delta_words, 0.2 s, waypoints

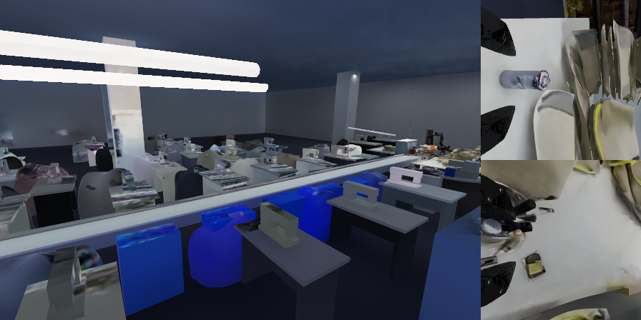R 5640 1249 6433, -49 77 -41, -60 3 80, 59. L 6462 1261 6986, 16 30 -94, -99 0 -17, 70. Camera 1355, 0 21 98, 100 0 0

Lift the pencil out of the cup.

R right 6 up 11 away 1 tipnear 1 tipleft 1 close 14 L right 0 open 1
